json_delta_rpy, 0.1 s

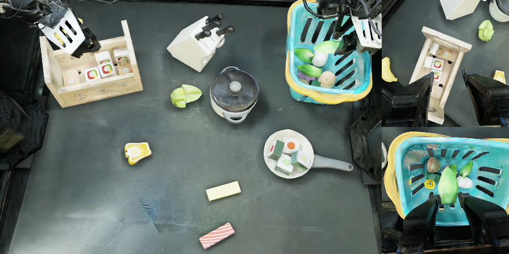R 178 -296 172, 3 19 -98, 100 1 3, 31. L 140 235 202, 32 -38 -87, -75 -66 1, 45. Camera -298 15 826, 37 0 -93, 4 -100 2

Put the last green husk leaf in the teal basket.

{"right": {"position": {"x": 0.6, "y": 0.3, "z": -25.5}, "rotation": {"roll": 0.1, "pitch": 0.1, "yaw": 0.0}, "grip": 0.34}, "left": {"grip": 0.74}}
